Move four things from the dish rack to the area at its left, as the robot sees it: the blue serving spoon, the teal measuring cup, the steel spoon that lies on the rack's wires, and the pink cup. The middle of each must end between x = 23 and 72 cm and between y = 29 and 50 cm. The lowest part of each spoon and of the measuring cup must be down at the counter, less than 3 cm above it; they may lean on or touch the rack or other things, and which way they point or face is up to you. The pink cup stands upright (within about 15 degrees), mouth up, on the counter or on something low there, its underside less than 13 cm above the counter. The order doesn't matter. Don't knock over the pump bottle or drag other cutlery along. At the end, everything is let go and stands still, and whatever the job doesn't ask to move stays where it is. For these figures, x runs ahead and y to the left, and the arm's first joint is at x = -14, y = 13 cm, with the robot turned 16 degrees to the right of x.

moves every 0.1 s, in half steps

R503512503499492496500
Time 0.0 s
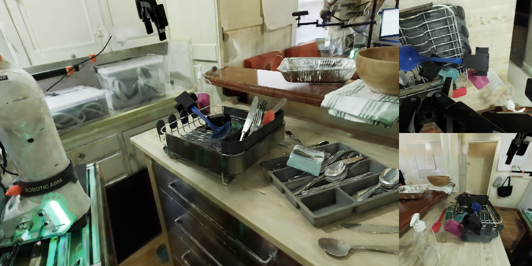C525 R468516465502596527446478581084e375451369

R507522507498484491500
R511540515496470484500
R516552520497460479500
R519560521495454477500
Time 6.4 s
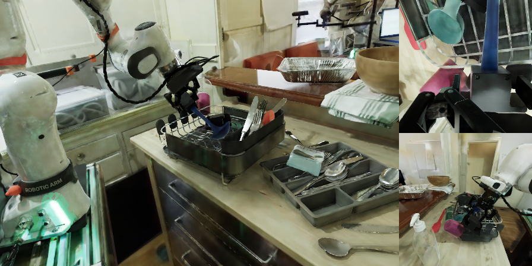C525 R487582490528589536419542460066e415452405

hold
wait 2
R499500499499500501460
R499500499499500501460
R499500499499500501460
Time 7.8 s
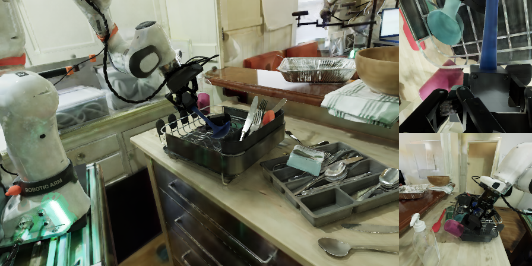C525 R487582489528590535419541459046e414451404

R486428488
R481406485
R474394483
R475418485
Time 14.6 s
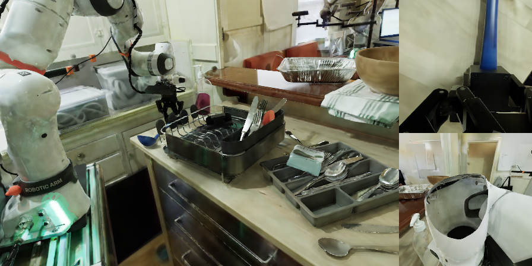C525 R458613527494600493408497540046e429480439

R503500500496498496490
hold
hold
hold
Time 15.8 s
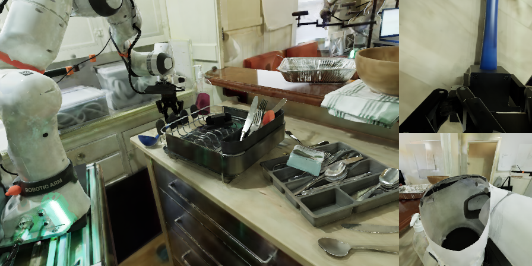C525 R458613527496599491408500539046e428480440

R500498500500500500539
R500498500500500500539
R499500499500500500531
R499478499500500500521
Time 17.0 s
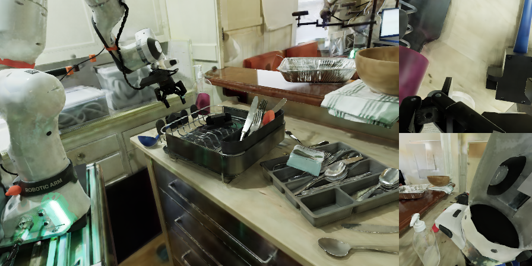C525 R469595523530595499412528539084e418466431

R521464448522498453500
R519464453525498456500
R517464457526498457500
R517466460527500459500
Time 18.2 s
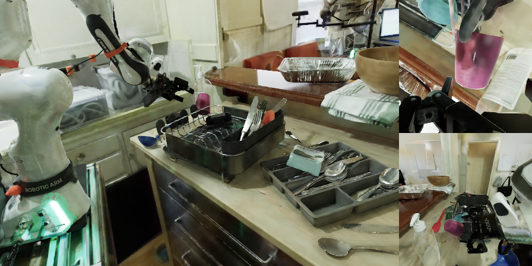C525 R486582514576558527439552560084e408460425

R500494476521500502500
R497496476522500507500
R498498474525500510500
R498500474524498511500
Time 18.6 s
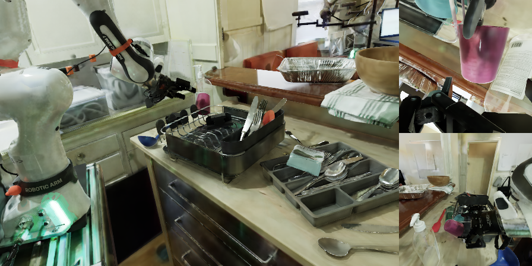C525 R488579514577553535440543567084e408459424

R494504473515498511500
R488508473507498510500
R483512475498498510500
R480512478497498508500
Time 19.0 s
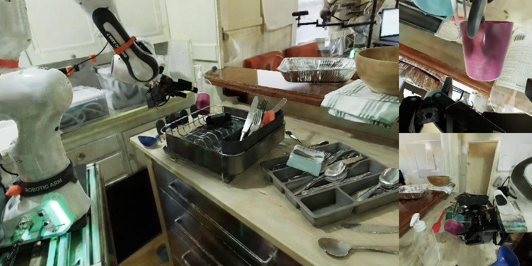C525 R490579514577552538439539569084e409458423

R480514478495498510500
R480514478495498510500
R482512481497498508500
R489506485497498506500
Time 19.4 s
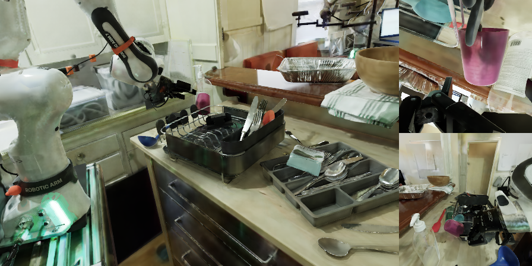C525 R488580511575554538438538569084e409458422

R495502491
hold
hold
hold
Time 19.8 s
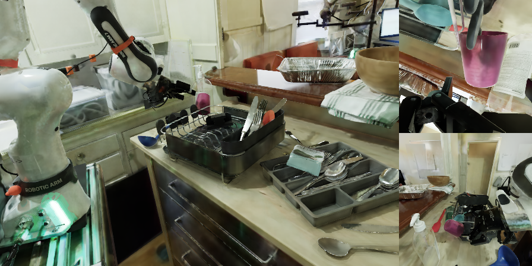C525 R487580510574555538437537569084e409457420

hold
hold
hold
hold
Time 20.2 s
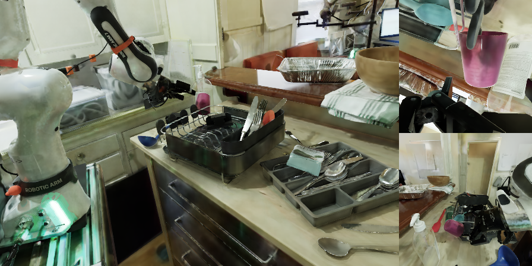C525 R487580510574555538437538568084e409457421

hold
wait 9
R524518511
R544534522
R555544528
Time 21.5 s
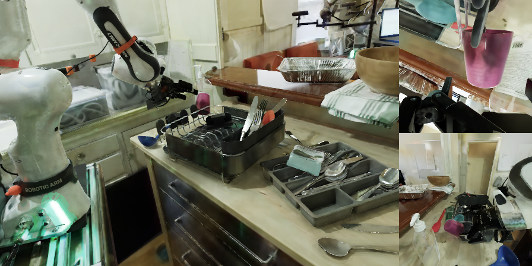C525 R491581511575555538437539567084e410459422

R550548530
R543548532
R531542531
R526536528
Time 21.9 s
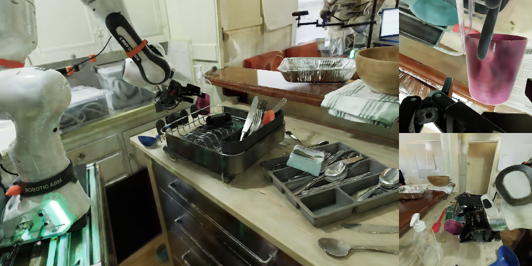C525 R497586514575555537438540567084e413463429

R522528524504502504500
R519524521504502504500
R515520519504502504500
R513520518504502504500
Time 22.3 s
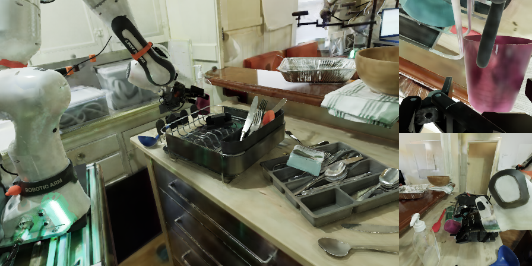C525 R501589516575555537438540567084e415466432

R508516514504502504500
R507516513504502504500
R508516512504502504500
R504514510506502503500
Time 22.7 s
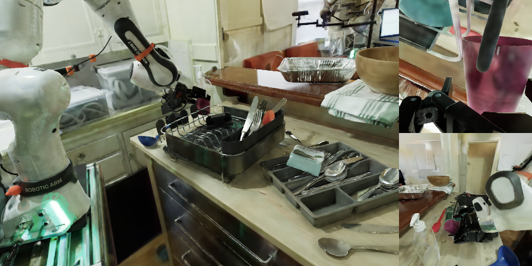C525 R502590517575555537438540567084e416468434

R502512509506502503500
R498508507506500503500
R498506507506500503500
R497504506506502503500
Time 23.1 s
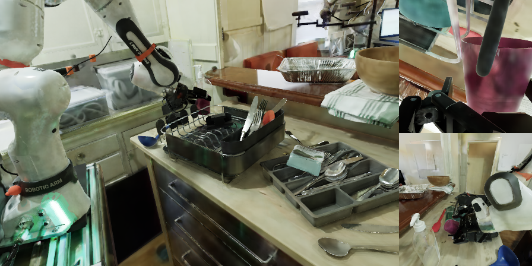C525 R503591518575555537437540567084e416469434

R497506506504502504500
R497506506
R498504504
hold
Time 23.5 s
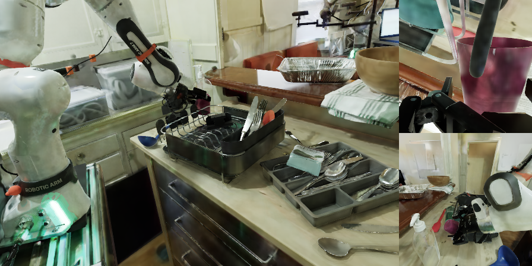C525 R502591518574556537437538568084e416469435

hold
hold
hold
R499500499500500500460
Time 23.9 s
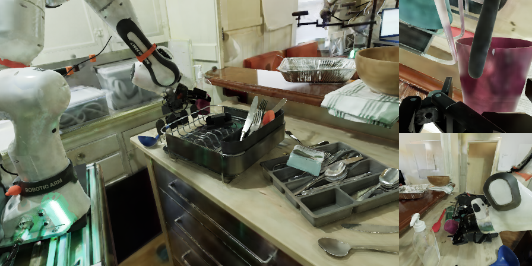C525 R502591518574556537437538568083e416469435

R499500499500500500460
R500500500500500500460
R500500500500500500460
R500498500500500500460
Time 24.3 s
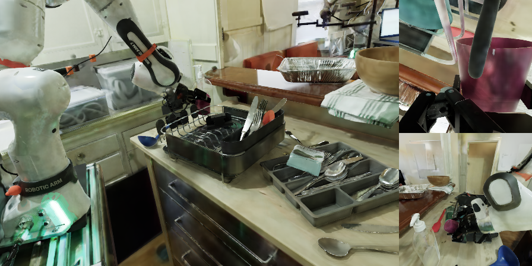C525 R502591518574556537437538568065e416469435

R500498500500500500460
R500498500500500500460
hold
R497496506
R495492510
R496480522
R496470534
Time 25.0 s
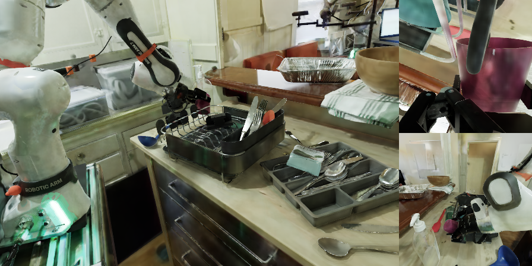C525 R502591519574556538437537569065e416469435

R500452541
R504436543
R503416521
R504402496
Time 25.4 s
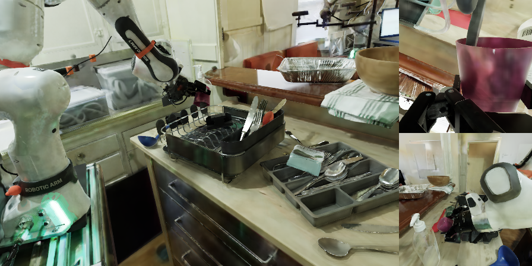C525 R503583525574555538437536569065e416468434

R504422480
R501448475
R495476474
R492492477
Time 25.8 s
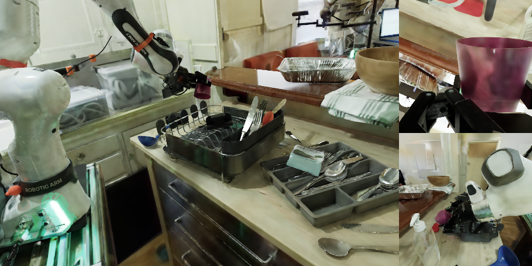C525 R504575525574555539437536569065e416464429

R492498480
R492496483
R494494484
R495492488
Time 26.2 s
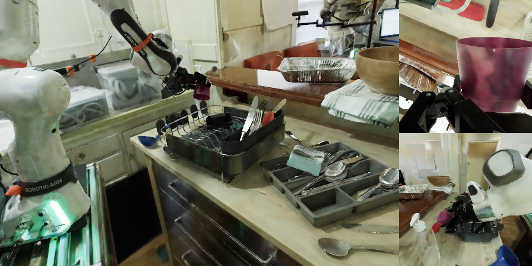C525 R504576523574556538437537568065e416464429

R496492493
R497494497
hold
hold
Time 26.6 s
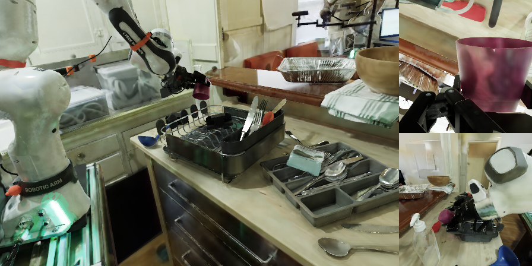C525 R503574522574556538437537568065e415463427

R503502503
R503502503
R504502502
R504502502
R504502502
R503502503
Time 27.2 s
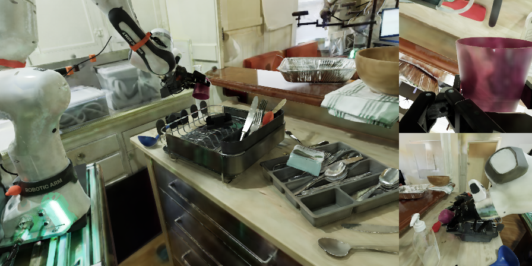C525 R503574522574556537437538568065e415463427

R503502503
R503504503
R500504503
R500504503
R500504503
R501502504
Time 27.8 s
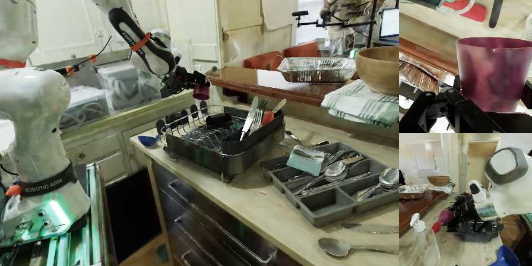C525 R503575522574556537437538568065e415463428

hold
R501500504
R501498504
R489492502499492496490
R476486500498482491490
R453478497494470484490
R437468490491462481490
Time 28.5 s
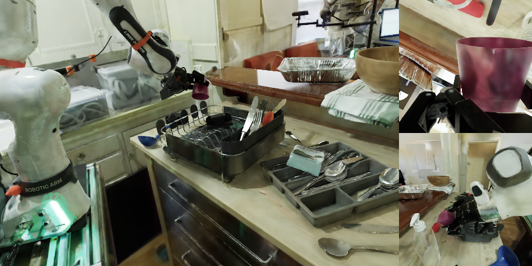C525 R501574524573553542433543560065e414462427

R423462481484460477490
R415458475481460474490
R412460472476462471490
R412464469472464469490
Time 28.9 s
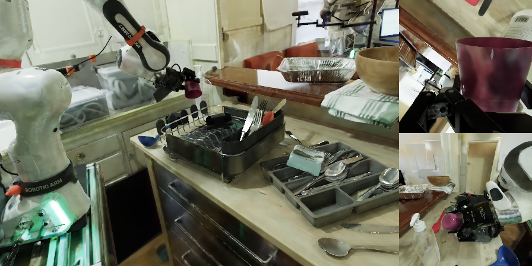C525 R490571524571549551430557543065e411459422

R415470467467466467490
R419474465466466466490
R425478466463468466490
R429482467462470464490
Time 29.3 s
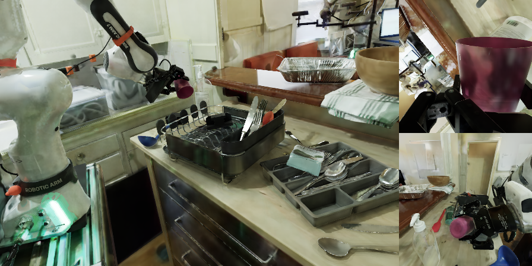C525 R480569522570546554435573521065e408455417

R432486467462474464490
R433490469461476463490
R436496469461478463490
R438498470459478464490
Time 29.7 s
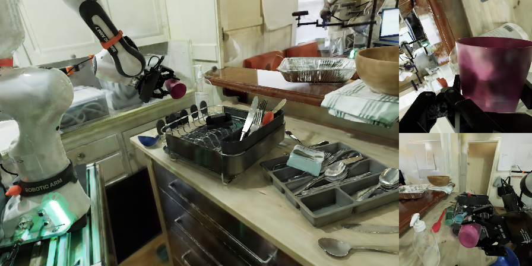C525 R471570520572544554449586499065e405454414

R442500469459480464490
R443502471459480464490
R446504471461480463490
R447506472461480463490
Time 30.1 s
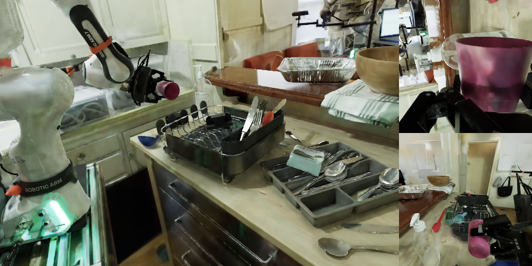C525 R463572518574541553466591478065e403454414

R449508474461482463490
R450510475459482464490
R451516477459482464490
R453520478458482463490
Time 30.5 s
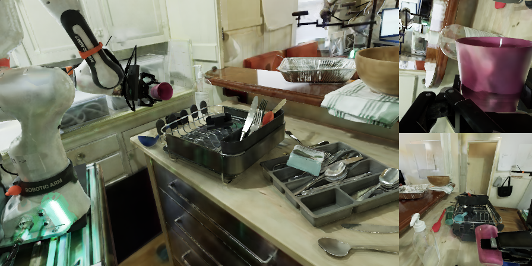C525 R456574516577537552485590458065e400454415

R454526480459484461490
R456530481459484461490
R455534484459484461490
R455534484459484461490
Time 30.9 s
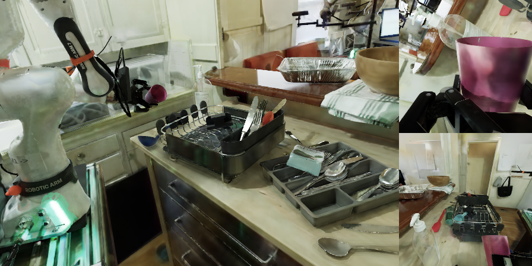C525 R449578514579532552506580441065e396456419

R457536485459484461490
R457538485459486461490
R460538486459486461490
R458540487459486461490
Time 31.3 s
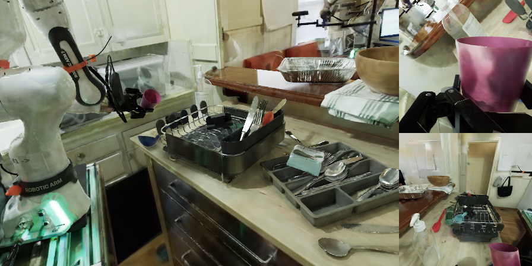C525 R443584512581527552525564428065e392459425

R459540488459486461490
R459540491461486460490
R461540496461488460490
R462540497461488460490
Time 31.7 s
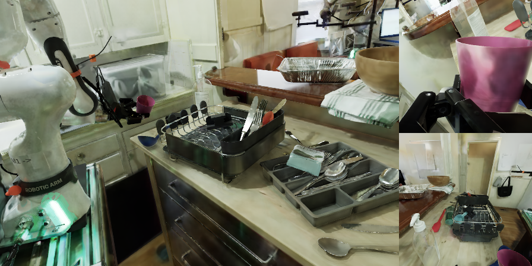C525 R437589510582521553541542419065e387464431

R463540498461488460490
R463540498462488462490
R463550498462490462490
R463560498462490462490
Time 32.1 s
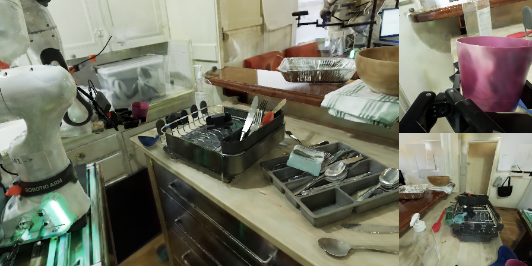C525 R431595509582515555552518417065e381471437

R473548500473494471490
R483550502482496481490
R493548504489498488490
R497544506493500493490
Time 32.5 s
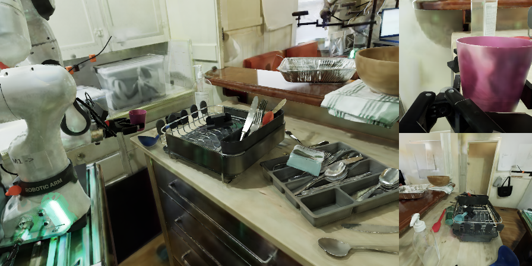C525 R429603509582512556556504417065e376478443

R498540504495500494490
R496534504
R494528503
R494524503
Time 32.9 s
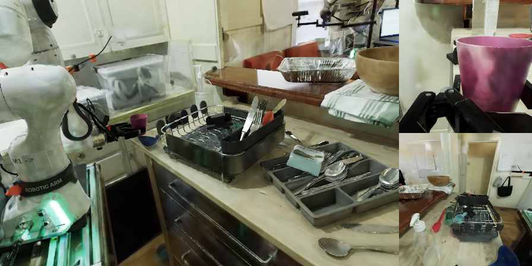C525 R429608509582511556556501417065e375483446

R496522501499502499490
R496520501
R496520501499502499490
R496516501
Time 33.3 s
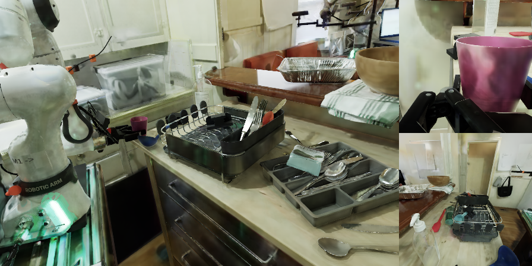C525 R428611509582511556556500417065e374486448

R497510500
R497504500
R496504498
R496504498
R496504498
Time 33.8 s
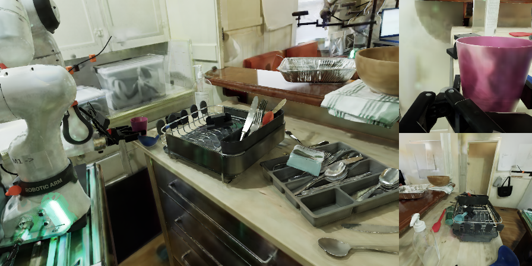C525 R428611510582510556556500417065e374487448

R496504498
R497504497
R499504499
R499504499
R500504500
R500504500
R500504500
R501504499
R501504499
R501504499
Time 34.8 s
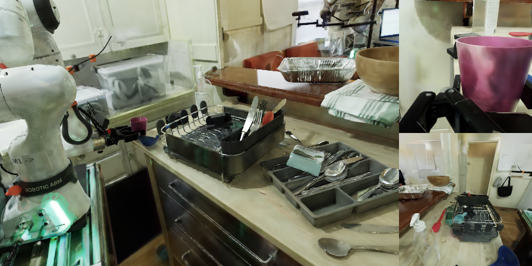C525 R428611509583510555556500417065e374487448

R501504499499500501520
R501504499499500501520
R501504499499500501520
R503500500499500501512
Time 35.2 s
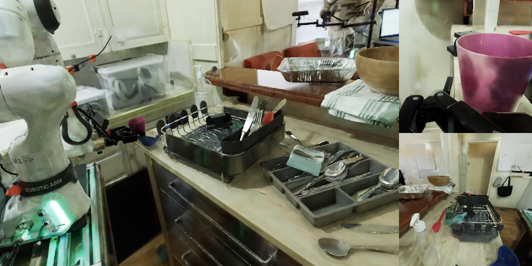C525 R427612509582511555556500417083e374487448

R492492494
R478484485
R457466471501500501500
R439446458503502503500
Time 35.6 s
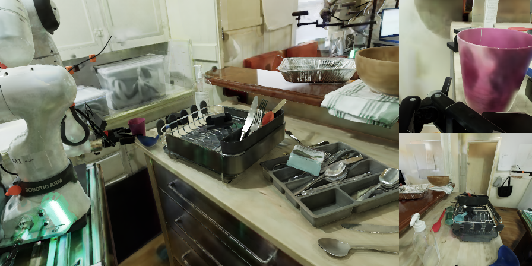C525 R424613507583513555555500416085e374486447

R448404458508508512500
R461366460515514519500
R496360463519520526500
R524370461520524533500
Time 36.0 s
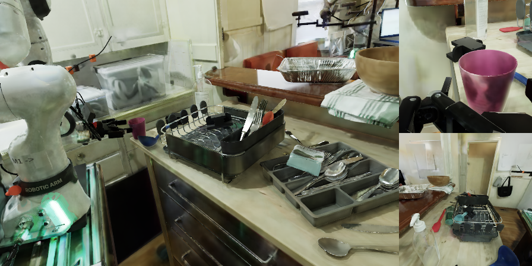C525 R418601504586517549548511413085e376475439

R553400454520526539500
R570422449521528543500
R582438447521530543500
R584446444524532543500
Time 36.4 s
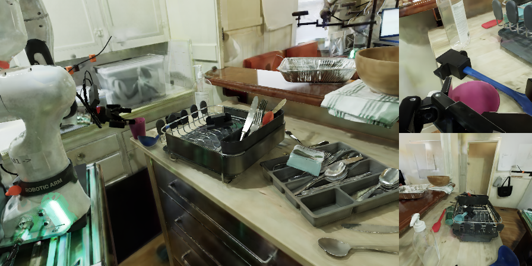C525 R428591500587530538531525408085e386462427

R586450443525534542500
R583452443525534542500
R559462452518524532500
R557462453519524529500
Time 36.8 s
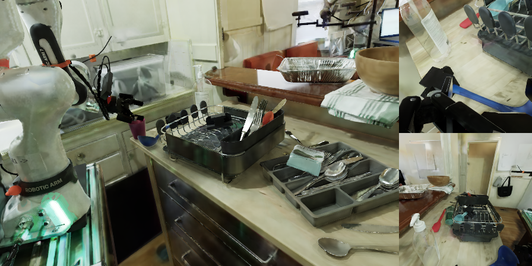C525 R440585495586543528512537408085e394455416

R560462450517526530500
R551468455516522526500
R560464453516524529500
R566462450516526529500
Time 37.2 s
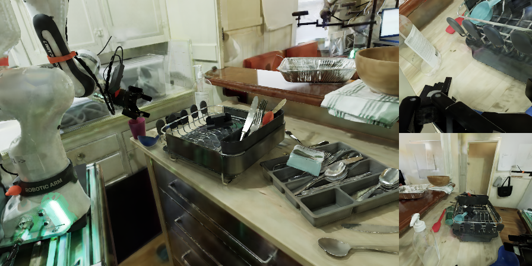C525 R450581491583552521495544411085e399451408

R560466453513524526500
R567466452512526527500
R569468451511528530500
R550476460510522526500
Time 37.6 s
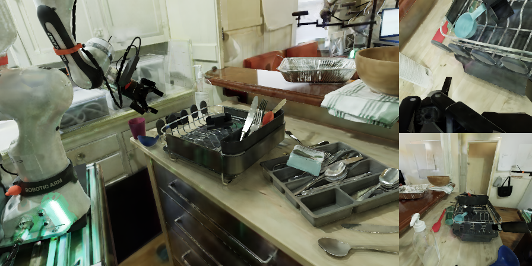C525 R461577486578561513476548415085e403449400

R554478461510526526500
R557482464512530527500
R567486466514536530500
R576490468514540530500
